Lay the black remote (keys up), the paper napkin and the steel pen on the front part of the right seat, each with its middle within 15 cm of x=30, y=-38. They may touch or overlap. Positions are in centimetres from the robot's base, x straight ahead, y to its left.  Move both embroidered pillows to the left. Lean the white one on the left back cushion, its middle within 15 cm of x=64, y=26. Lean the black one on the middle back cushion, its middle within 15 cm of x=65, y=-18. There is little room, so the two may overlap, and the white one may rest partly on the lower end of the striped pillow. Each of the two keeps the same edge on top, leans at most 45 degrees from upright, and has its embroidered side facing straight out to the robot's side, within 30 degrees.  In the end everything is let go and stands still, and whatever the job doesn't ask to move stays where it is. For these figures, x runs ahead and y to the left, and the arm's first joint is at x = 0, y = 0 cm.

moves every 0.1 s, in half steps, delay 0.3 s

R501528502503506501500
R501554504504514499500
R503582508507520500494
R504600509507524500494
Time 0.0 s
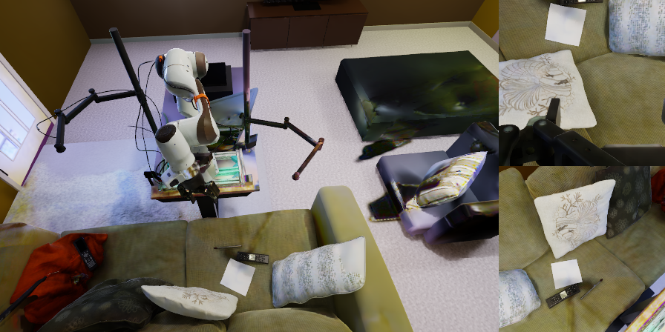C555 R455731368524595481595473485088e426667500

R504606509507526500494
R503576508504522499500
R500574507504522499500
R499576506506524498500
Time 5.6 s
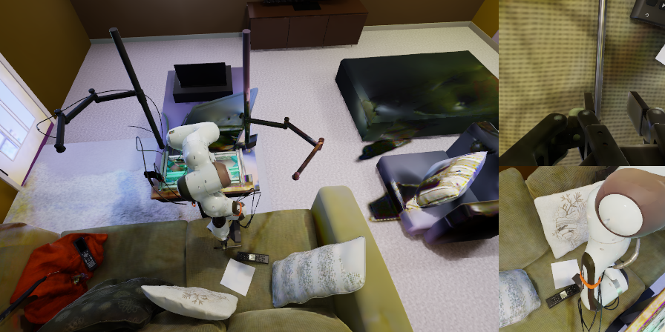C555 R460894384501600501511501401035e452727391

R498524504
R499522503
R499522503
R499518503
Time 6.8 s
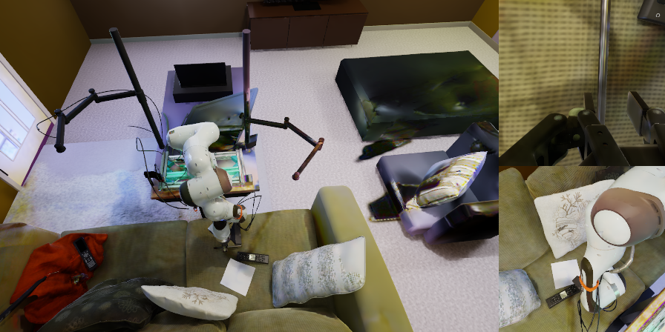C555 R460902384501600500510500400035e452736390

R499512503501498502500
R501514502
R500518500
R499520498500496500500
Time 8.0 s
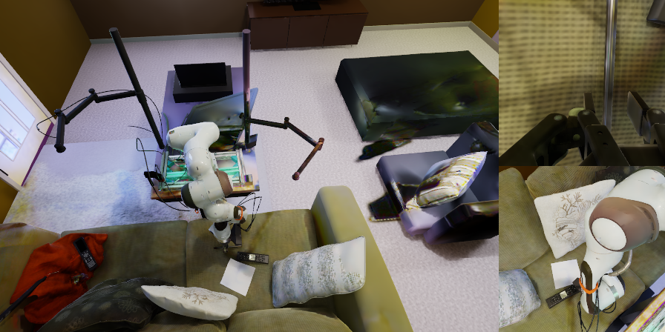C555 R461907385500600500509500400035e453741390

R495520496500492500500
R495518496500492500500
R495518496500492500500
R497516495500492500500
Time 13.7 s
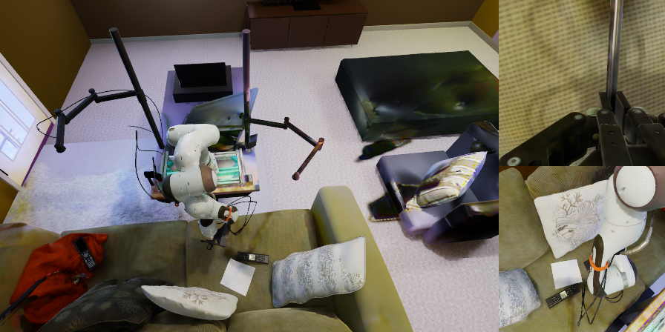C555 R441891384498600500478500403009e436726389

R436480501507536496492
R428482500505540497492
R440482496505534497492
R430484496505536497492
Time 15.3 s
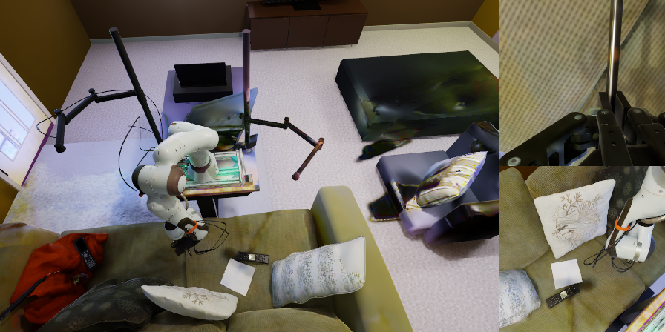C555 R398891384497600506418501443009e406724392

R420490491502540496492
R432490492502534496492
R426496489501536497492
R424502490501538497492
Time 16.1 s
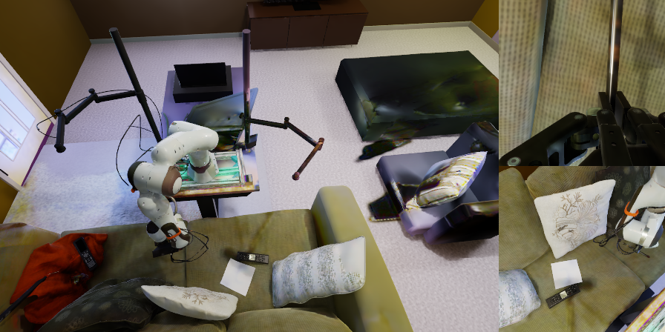C555 R376891383497600509403499476009e402724393

R459560496501512497492e471560500
R471564495501506497492
R476562497
R478556495
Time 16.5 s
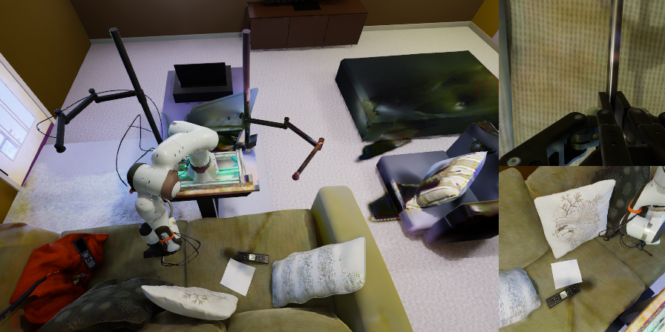C555 R368895383497599510401498489009e400728393

R481548496
R482540495
R484532494
R485526495
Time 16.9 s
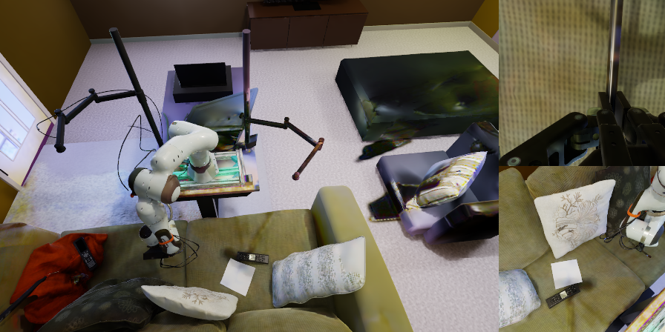C555 R365903383497599510400498491009e398736393

R488524496
R489522498
R490522499
R491516501
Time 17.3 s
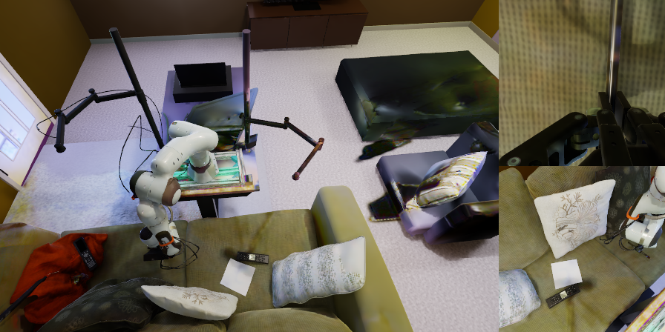C555 R364908382497599510400498492009e398741393

R491512501
R493508500501498494522
R492504498501498494522
R493502500501498494522
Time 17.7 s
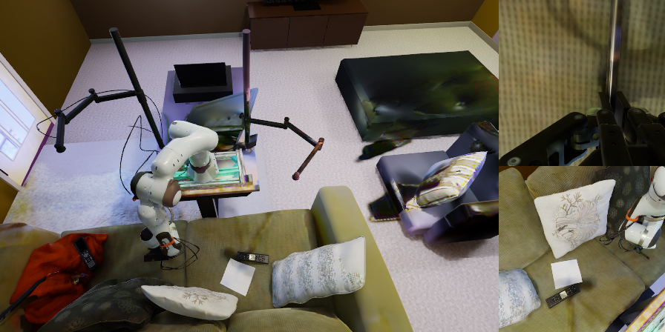C555 R364911382497599510400498492009e398744393

R491502501501500494512
R492502503
R494500502
hold
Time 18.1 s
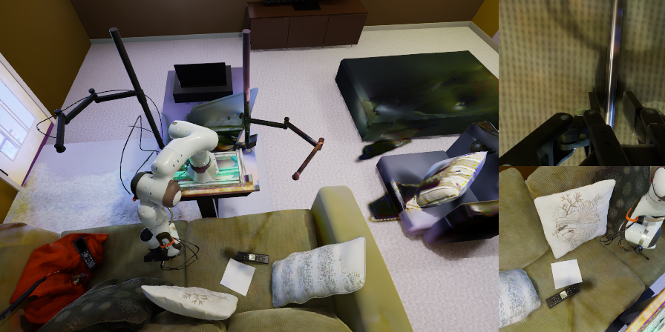C555 R364911382497599510400498491029e397744393

hold
R506498498
R506498498
R504498499
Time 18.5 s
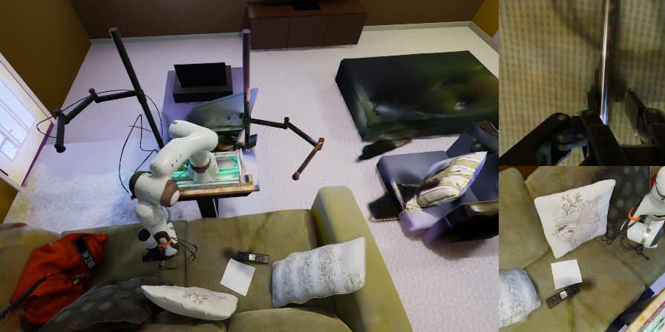C555 R362912382499599510400500492030e396744394

R504498499
R504498499
R504498499
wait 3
R499472503
R499446503
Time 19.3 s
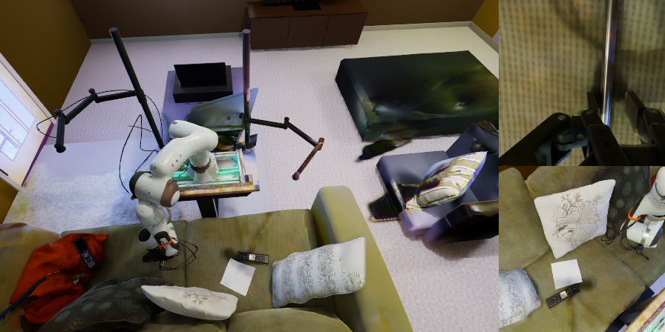C555 R363912382499599510400500491030e396744394

R513404501500496500500
R526368500500492500500
R552372499499484498505
R573390502499476498505
R590412506499472498500
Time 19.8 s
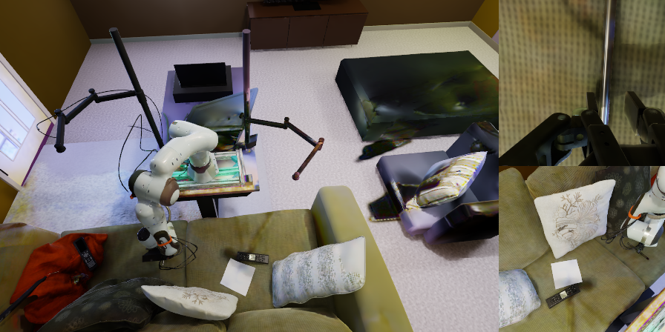C555 R364907381499599510400500491030e397740393

R595442507499468498500
R597460506497466499500
R595472502497466499500
R563480502497474499500
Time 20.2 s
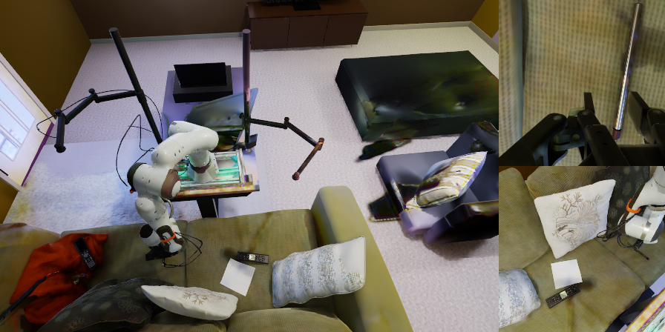C555 R374894379500600510402502483035e401726393

R561480498497474499508
R563480494496472501508
R575480491496468501507
R559480495496474501500
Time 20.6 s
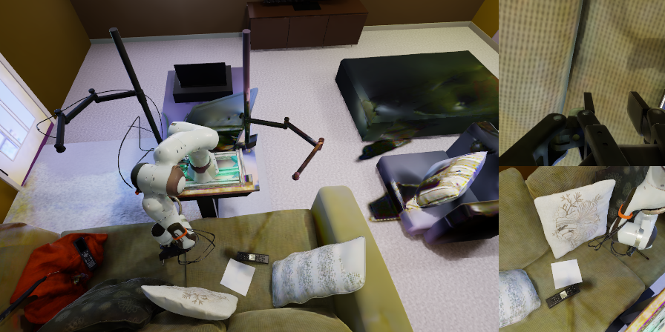C555 R389892380501600509405503470036e406723392

R563482494497474502500
R567482492497472502500e544484495
R577480490497468499500
R558482490497474499500
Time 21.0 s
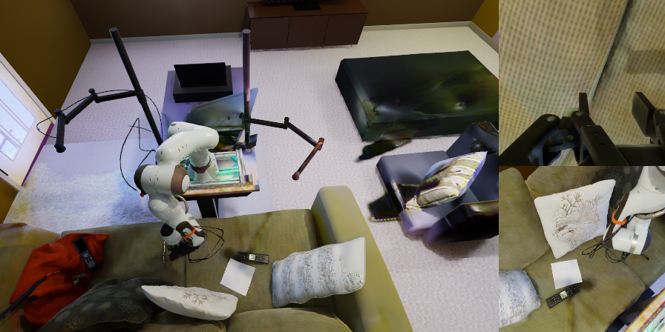C555 R400891379501600508409504459043e411722391

R561480491496474501508
R566480490496472501508
R575482491496468501506
R557482491497474502500
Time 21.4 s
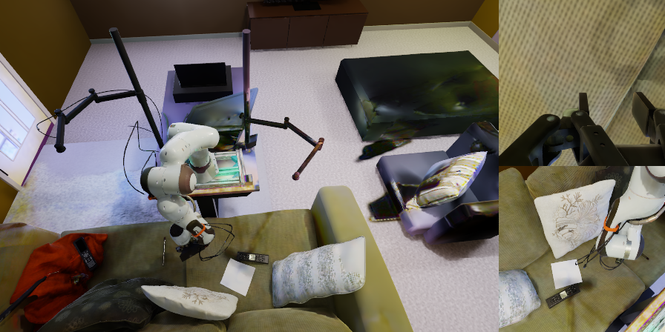C555 R411891378501600508415505448044e418722390

R563482490497474502500
R566482488496472501500
R578482487496470501500
R557482489496476501500
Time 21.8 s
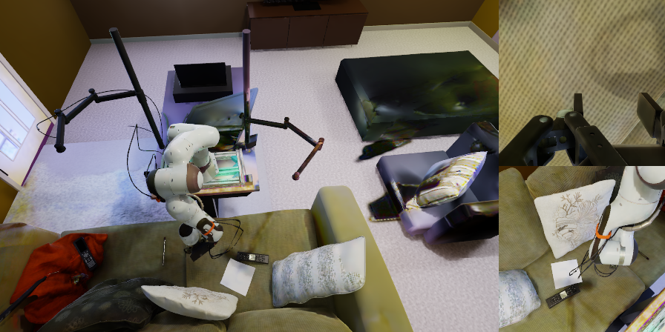C555 R423890377501600507422505438052e425722389

R560484489494474502508
R566484488494474502508
R577484486496470501507
R558484486496476501500
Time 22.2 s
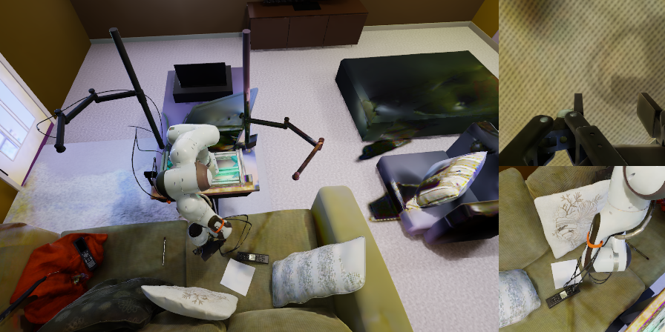C555 R434890376501600506430505429052e433721389

R564486484496474501500
R569486481496474501500
R578488477496470501500
R559490478496476501500
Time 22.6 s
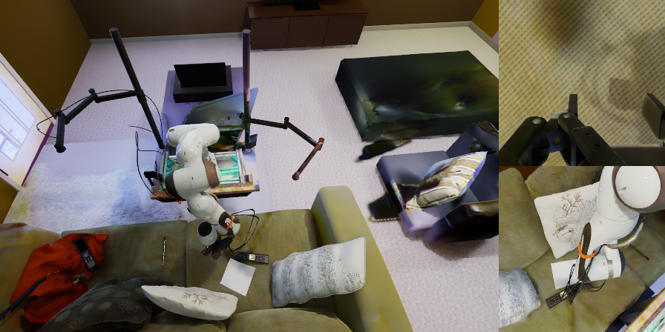C555 R445889376500600505439504421060e442721391

R563490480498474501508
R565490479498474501508
R576490477497470499506
R559490478497476499500
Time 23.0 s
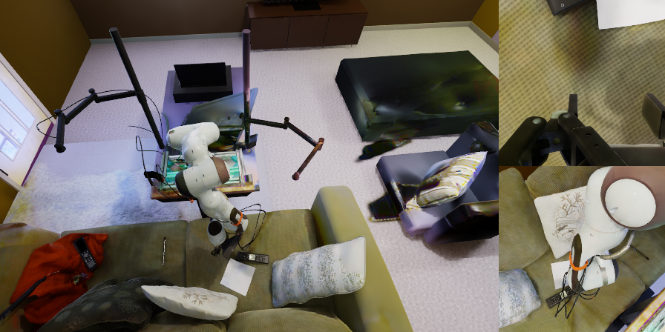C555 R457888375500600503449503414060e452720393

R565492479497476499500
R568494479498474501500
R578494477498472501500
R561494479498478501500
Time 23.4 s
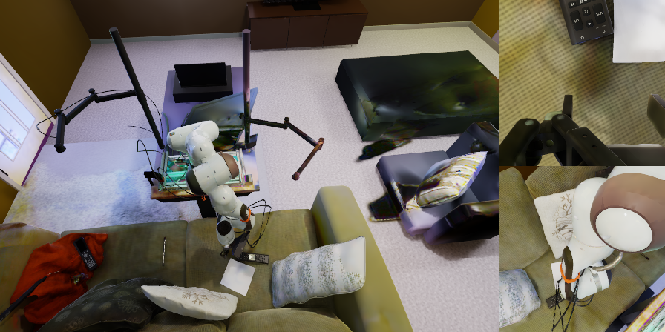C555 R468888374500600502459502409068e461720397

R565500479498478501507
R569508478498478501507
R576514477498476501506
R574526475498478501500
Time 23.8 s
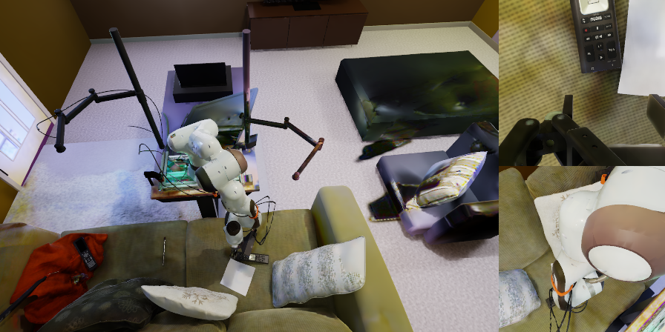C555 R479887373500600501471501404068e470720401

R565538479498482501500
R549544480497486502500
R536544479497490502500
R527540480498492501500
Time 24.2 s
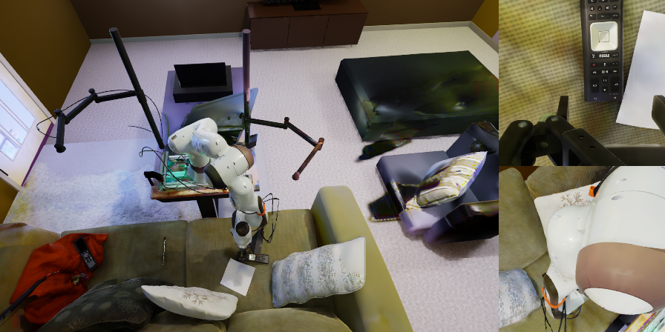C555 R491888372500600501482502402075e477721406

R520536480
R514532481
R510530482e516536506
R508530483e517534508
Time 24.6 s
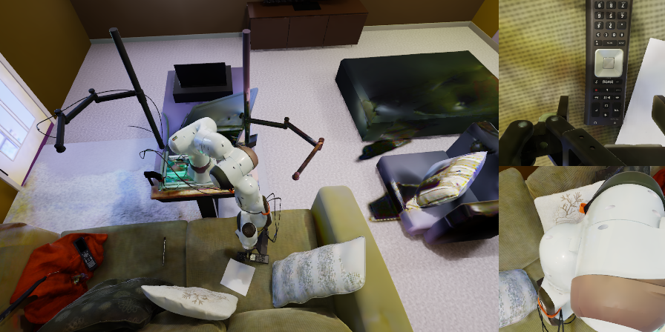C555 R497892371500600501487501401075e481726408

R509530485
R510528486
R506522487
R503518486
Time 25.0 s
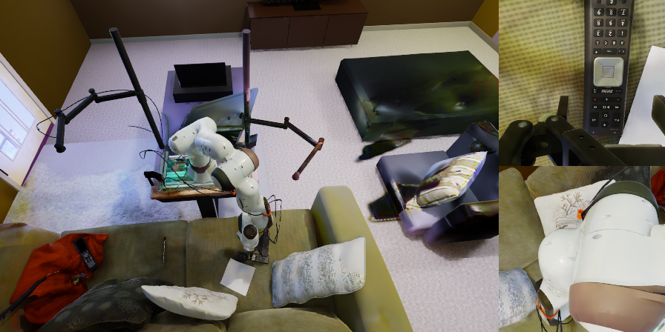C555 R499895371500600501487501401075e483729408

R500512486
R498508487
R500508488
R501506490
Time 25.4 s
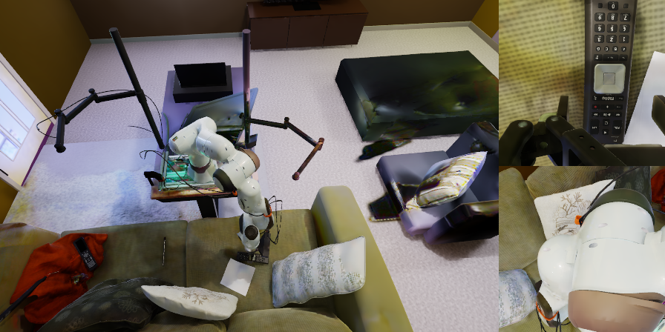C555 R500898370500600501488501401075e484732408

R501506490
R501506494
R501504497
hold
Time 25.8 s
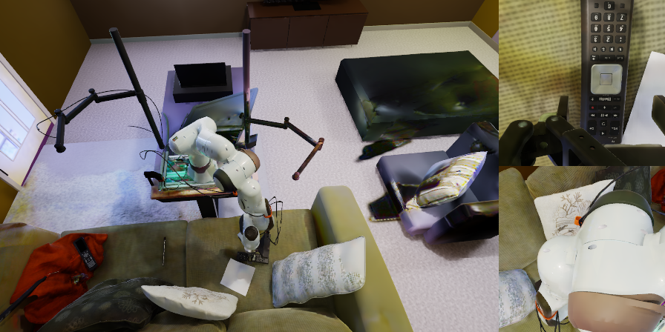C555 R500898369500600501487501401075e484733409

hold
hold
hold
hold
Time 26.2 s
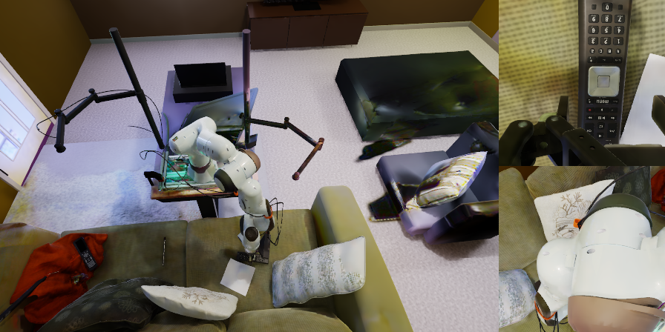C555 R500899369500600500488500401075e484734409

R504516502500502500500
R508534504500504500500
R509550503
R509562503500506500500
R508564502498506501500
R507560500498506501500
R508554497
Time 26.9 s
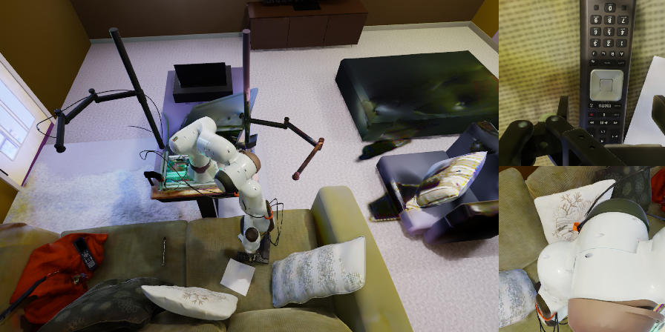C555 R500902369500600501488501401075e485737409

R507548496
R506534494
R504522495
R502512496499504498460
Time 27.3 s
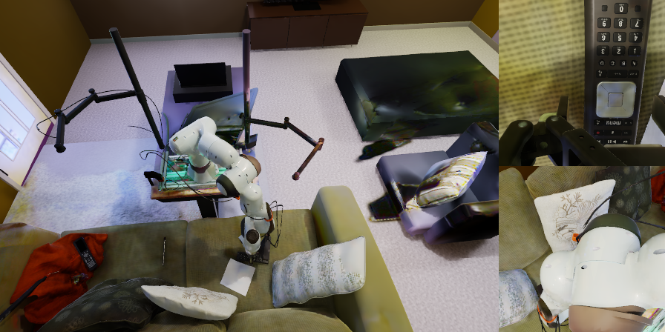C555 R501910370499600501488501401075e486744409

R502506496499504498460
R502504499499504498460
R502502499500504500460
R500502500500504500460
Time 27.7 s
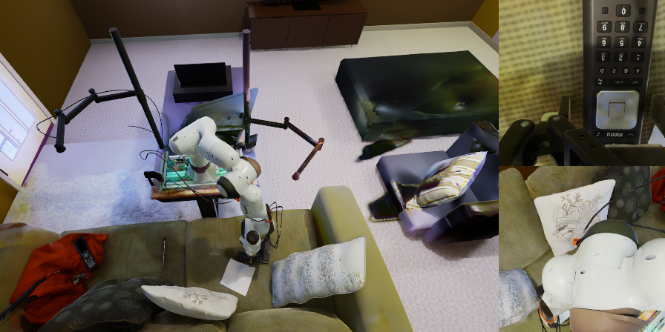C555 R501913370499600500487500401068e486748410

R500502500500502500460
R498502501500500500460
R498502501500500500460
hold
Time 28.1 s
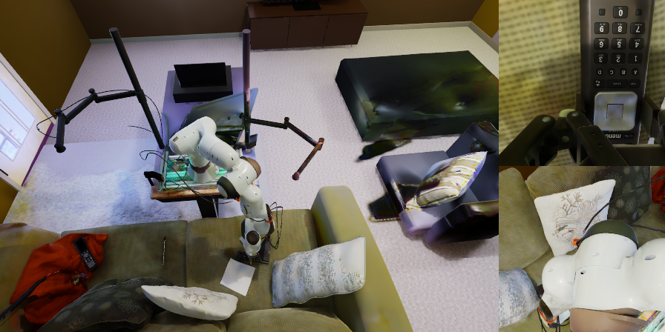C555 R501913369500600500486500401049e486748410

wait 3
R498474501
R498446501
R498408501
R499372503
R498358504
R494358509
R488390515
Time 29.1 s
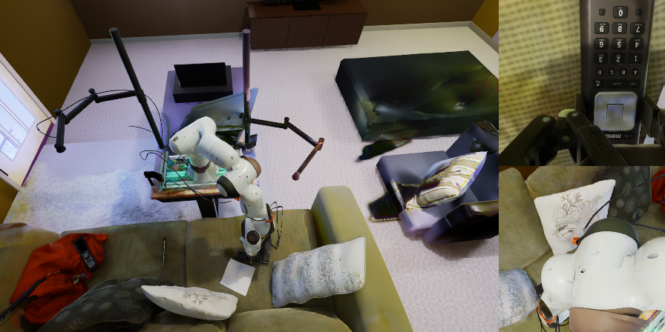C555 R502911369500600500485500401049e486745410

R483424521
R484452523
R485468522
R489474517
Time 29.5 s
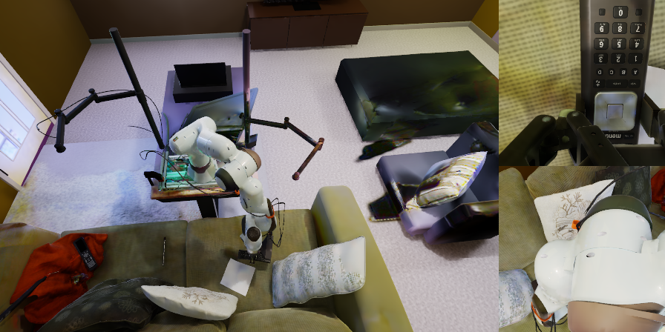C555 R503896367501600499484499401049e485733410

R492472513
R497472509
R499476506
R501484504
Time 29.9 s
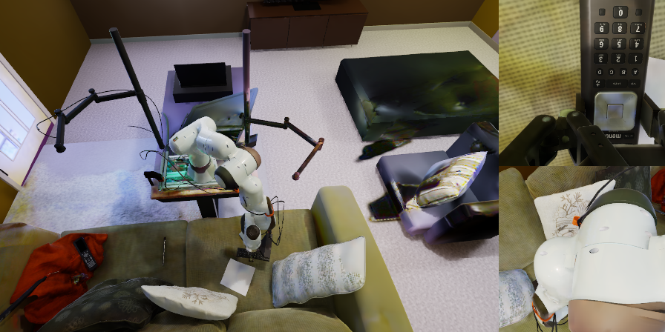C555 R501894369500600500485500401049e485729410

R498494501
hold
R499506498
R501508497
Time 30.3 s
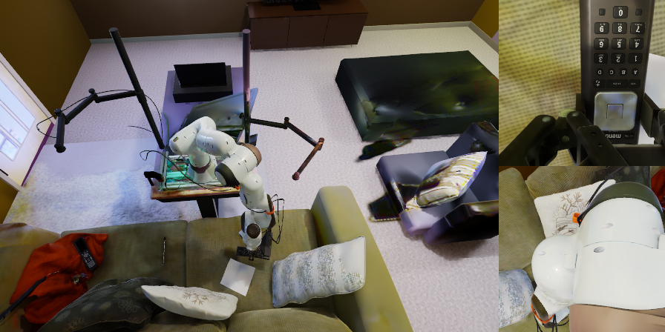C555 R501891370499600500486500401049e486726412

R502508496
R502508496
R502508496
R502508496
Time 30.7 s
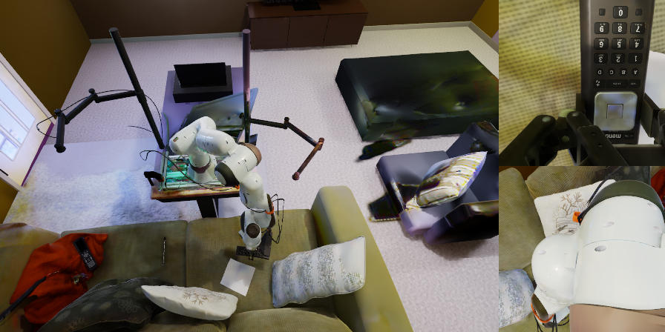C555 R501890370499600500485500401049e486725412

R503508498
R505508497
R504506495
R504506495
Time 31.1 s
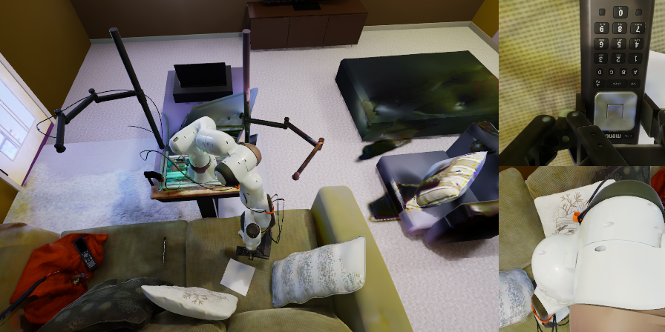C555 R501890370499600501485500401049e486725412

R503504498
hold
hold
hold
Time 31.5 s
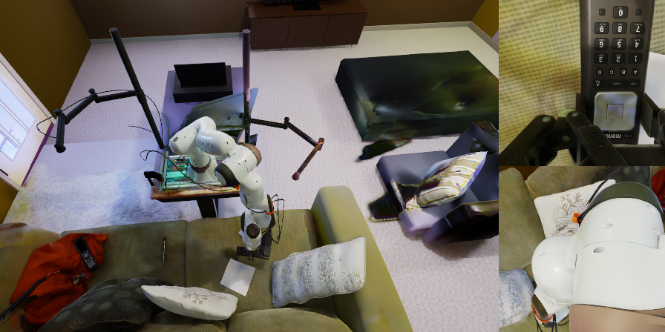C555 R501891370499600500486500401049e486726412

R472498501500508500490
R446496505500514500490
R418496506502520499490
R398494509502524499490
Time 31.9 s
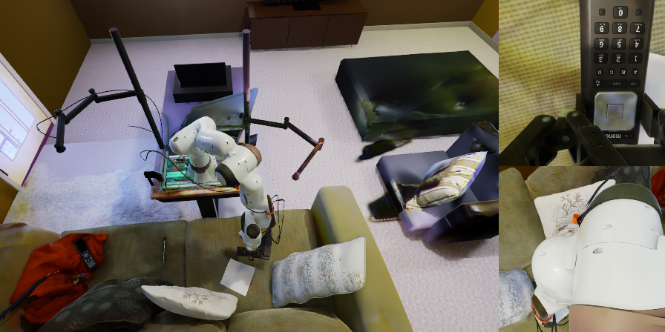C555 R501892369499600500485500401049e485727411

R392490511502524499490
R421486511502518499490
R426482515502518499490
R427478517502520499490
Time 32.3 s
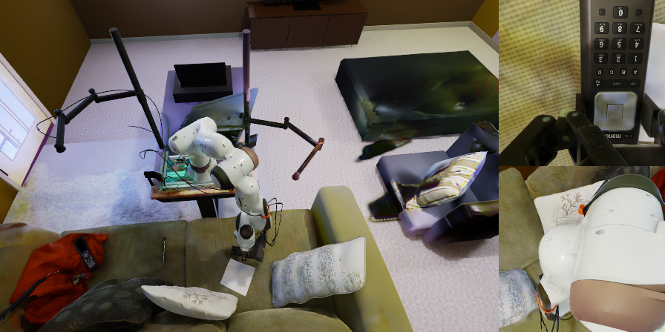C555 R490893369499600501476501403049e481727407

R417476519502522499490
R432474516502518499490
R426472515501518497490
R423470514501520497490
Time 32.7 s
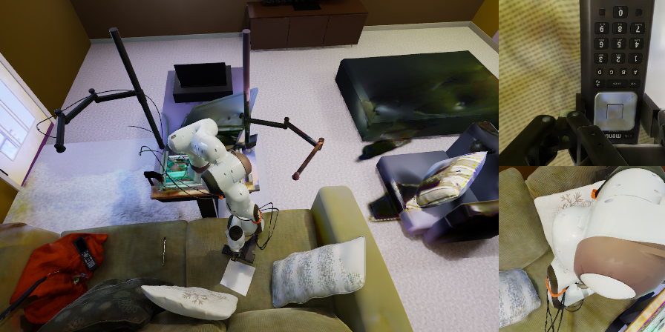C555 R478894370499600502466501406049e472727401

R413470517502522499490
R429472516502518499490
R426472515500520500490
R426472515500520500490
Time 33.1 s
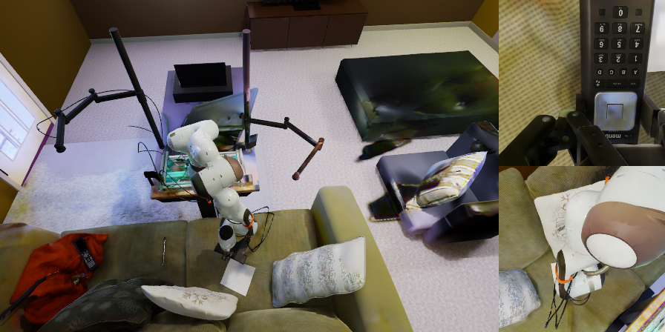C555 R466894371499600503456502410049e463726396

R417472516500522500490
R433472515502518499490
R428472514502518499490
R425472513501520497490
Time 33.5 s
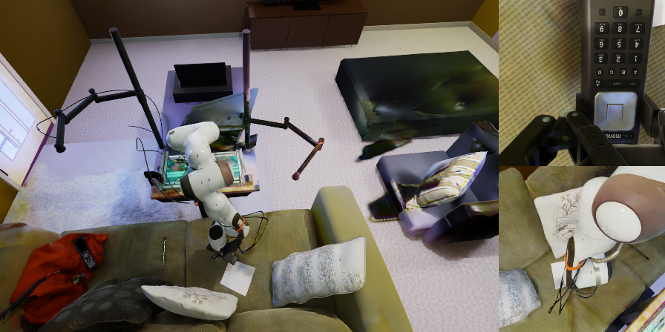C555 R454894372499600504447502415049e453726392

R416472514500522500490
R434472512499518498490
R429472513500518500490
R427472512500520500490
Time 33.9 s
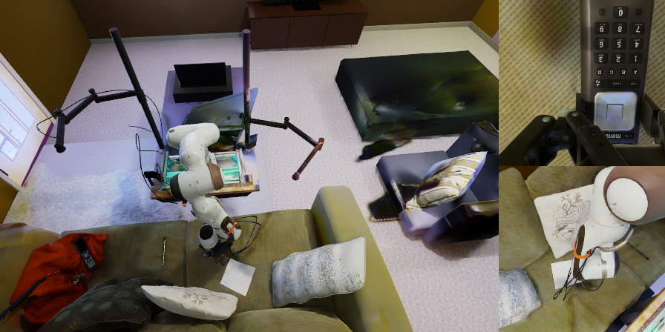C555 R442893373499600505438503421049e443725390

R418472513500522500490
R434472512500518500490
R427474512500518500490
R422474513500520500490
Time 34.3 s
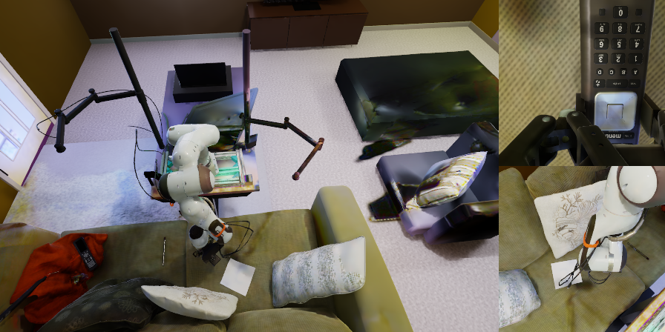C555 R430893374499600505430503428049e433725389

R412474512501522502490
R428474511501516502490
R425474513503518501490
R425476513502520499490
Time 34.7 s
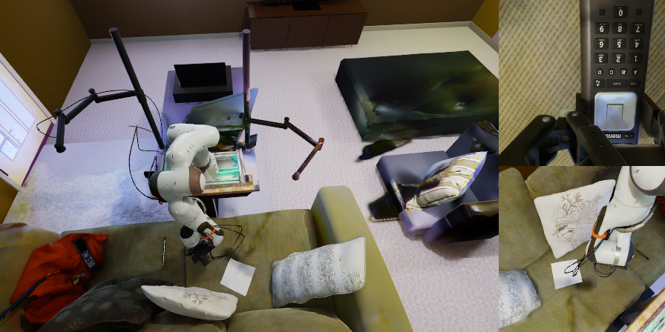C555 R419893375499600506423503436049e424725389

R418476513503522498490
R433478511502520496490
R428478507502520496490
R426480503501522497490
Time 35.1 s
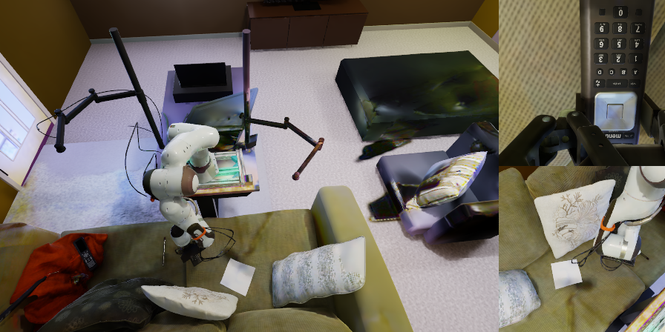C555 R407892376498600506418501443049e418724389

R417480504502524499490
R435482502502520499490e478482510
R431482505502522499490
R428482504502524499490
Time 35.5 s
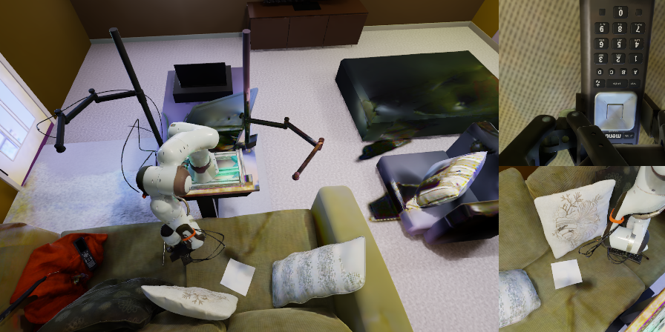C555 R395891378498600507412502452049e411723391

R417482504502526499490
R433484503502524499490
R427484502499524498490
R426486503500526500490
